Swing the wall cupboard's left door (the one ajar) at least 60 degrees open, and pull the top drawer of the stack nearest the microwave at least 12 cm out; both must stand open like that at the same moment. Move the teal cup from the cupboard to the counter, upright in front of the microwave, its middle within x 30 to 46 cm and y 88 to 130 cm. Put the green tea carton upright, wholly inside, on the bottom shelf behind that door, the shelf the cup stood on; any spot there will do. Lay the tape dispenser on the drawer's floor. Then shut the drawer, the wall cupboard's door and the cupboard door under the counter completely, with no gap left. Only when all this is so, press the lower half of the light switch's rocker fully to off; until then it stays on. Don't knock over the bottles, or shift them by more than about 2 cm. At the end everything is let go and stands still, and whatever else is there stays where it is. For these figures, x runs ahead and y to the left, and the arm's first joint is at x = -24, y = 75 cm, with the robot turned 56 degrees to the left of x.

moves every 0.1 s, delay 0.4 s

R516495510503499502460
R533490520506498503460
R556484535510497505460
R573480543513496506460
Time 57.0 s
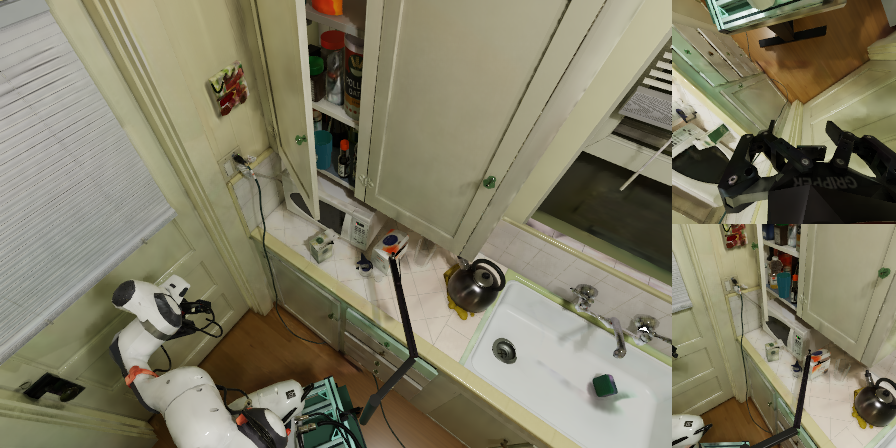C554 R385784359517596520404521482089e452713255

R582478546516495507460
R585478545517494507460
R584478543517494507460
R583479542517494507463
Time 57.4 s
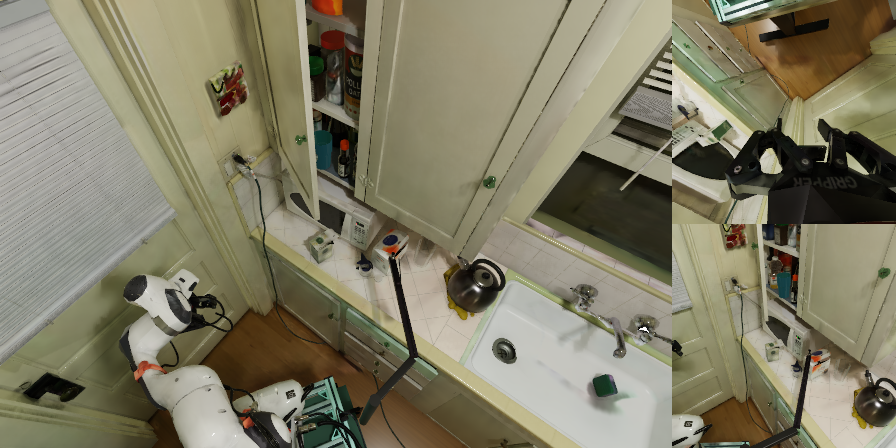C554 R393781366514596524403519483062e455714253

R581479543517494507473
R581479543517494506483
R580479544516495506493
R579479545516495506500
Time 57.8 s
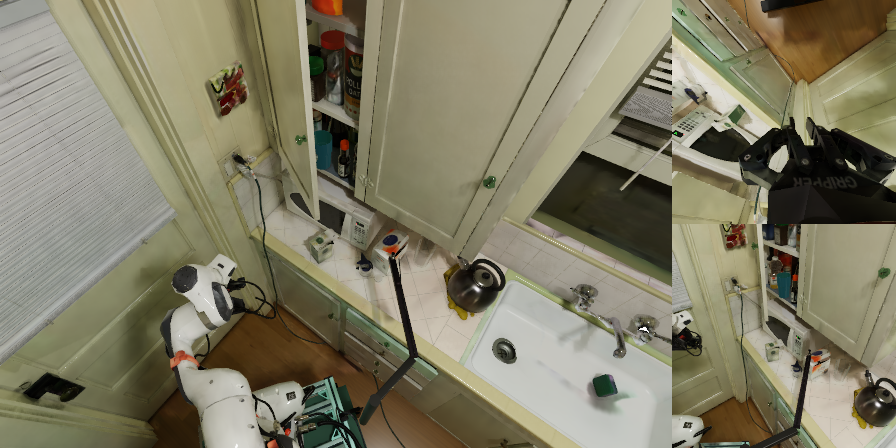C554 R418774382505593538403513481022e460719246

R579479546516495506500
R579478548515495505500
R578476551515495505500
R576475554515494505500
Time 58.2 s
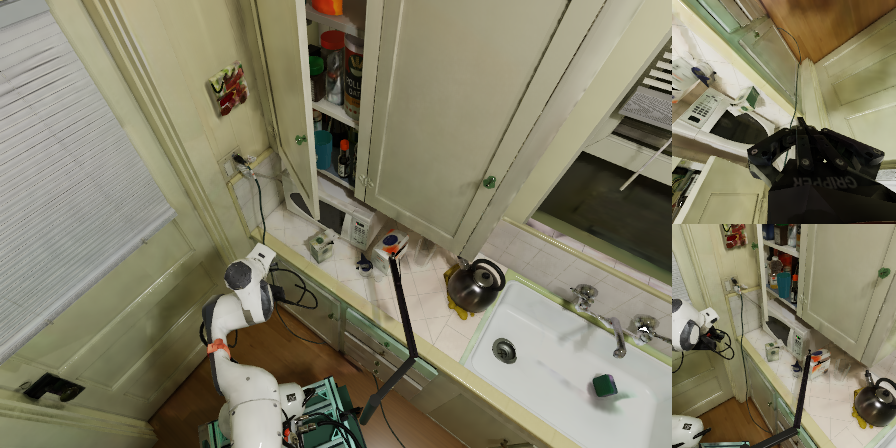C554 R442767396496585552403508479000e464721244

R575474556514494506500
R575474557514495506500
R575473559514495506500
R575472561515495505500
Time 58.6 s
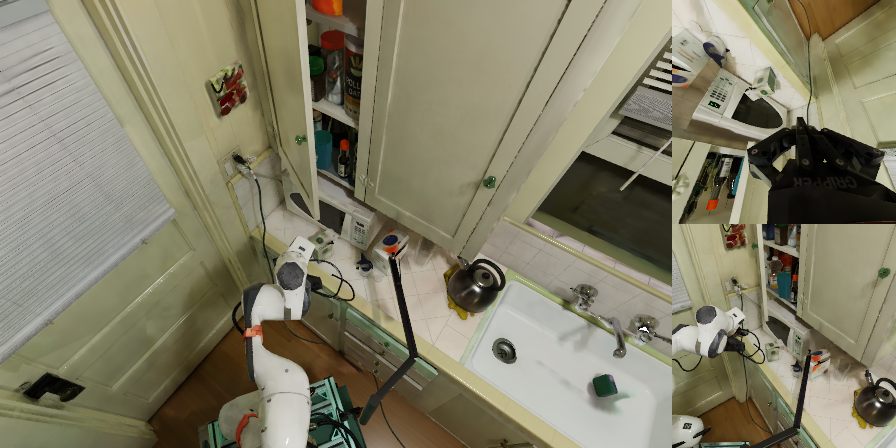C554 R467761408488576564403505476000e471721248

R554473572514496504500
R533475582513496504500
R497481576509497502500
R472486567505499499500
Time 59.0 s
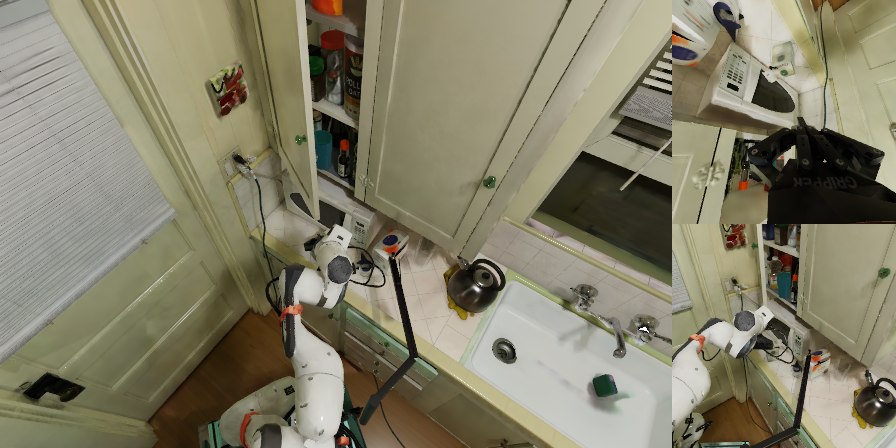C554 R490754423479564574404500472000e484721259

R466490538502501497500
R471493513500503496500
R479496495499504497500
R481499484499504498500
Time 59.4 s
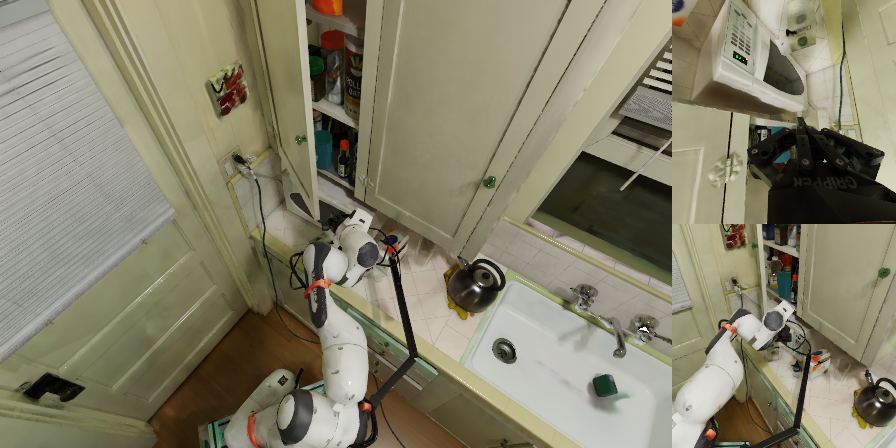C554 R496749445470553579406497466000e494722276

R471501479499504499500
R465504476498505499500
R458505475498505499500
R454506475497505498500
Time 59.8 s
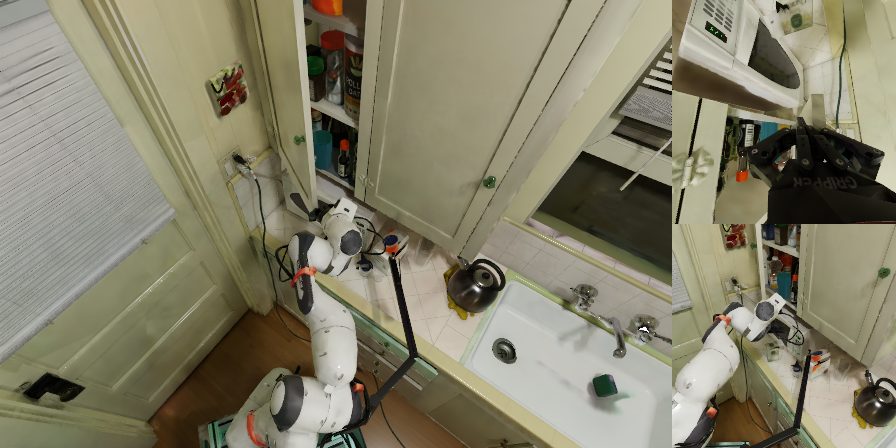C554 R487746448471554579406500466000e491719281

R450507478497506498500
R448507479496506497500
R446507483496506497500
R446507487496506497500
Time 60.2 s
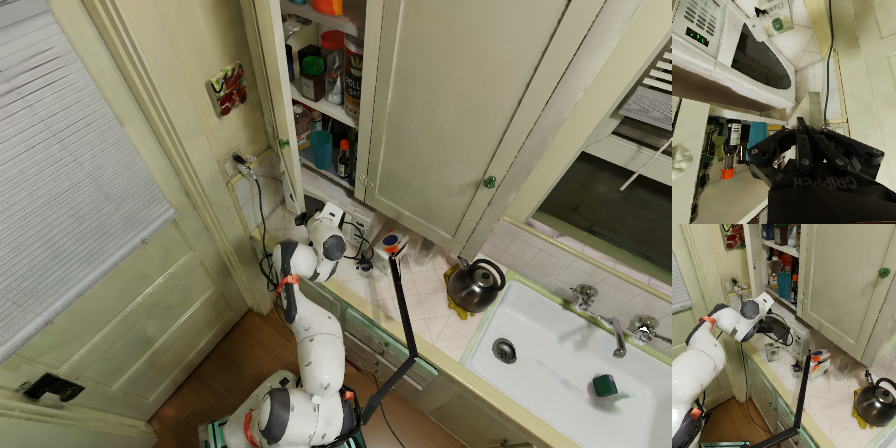C554 R475745442473555579405499468000e485717275

R447507492497506498500
R450506495497507498500
R454505499498506498500
R457504502498506498500
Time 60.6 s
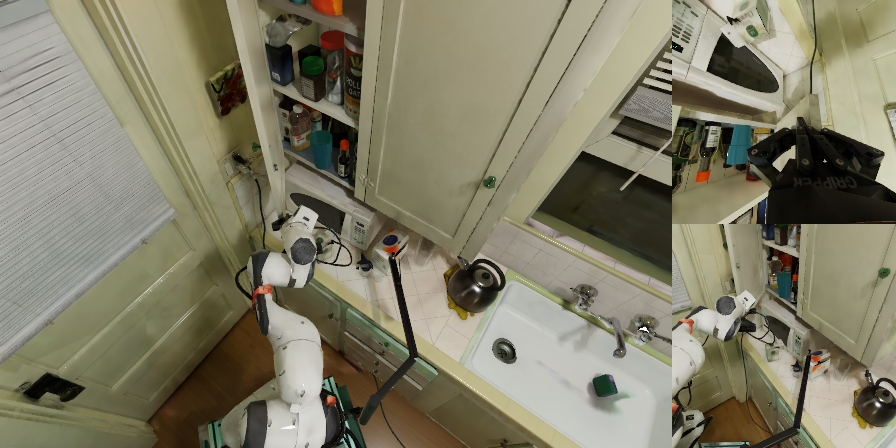C554 R457746436476559577404499471000e477714270

R462504505498506498500
R465503508498505499500
R468501511498505499500
R469499513498505499500
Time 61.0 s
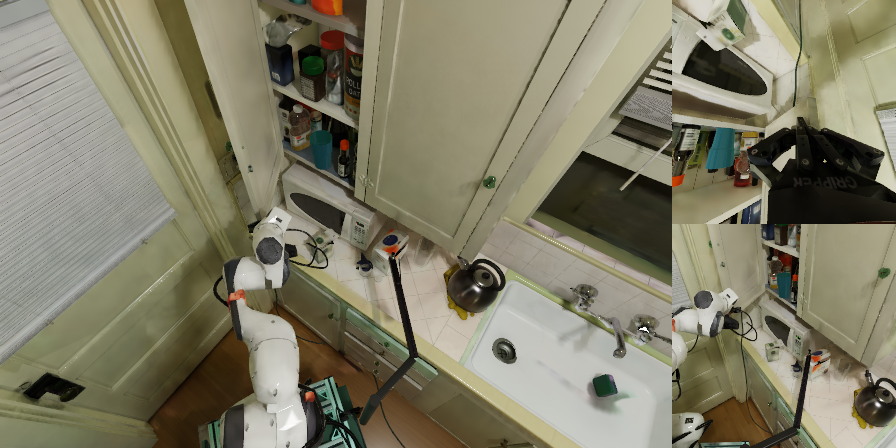C554 R439746434479563575403499474000e468711270

R481498512499504498500
R492498509499504498500
R502498507499503498500
R507497505500503499500
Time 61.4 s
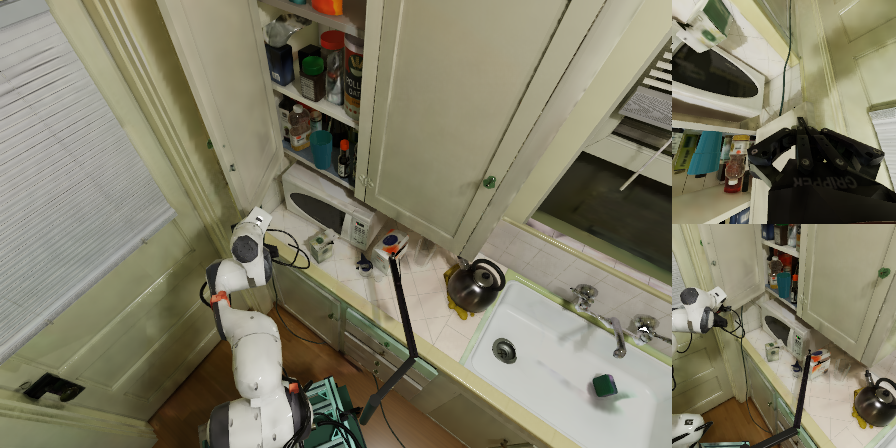C554 R425748434481565574403499476000e462709272

R507497503
R506497502
R504498502
hold
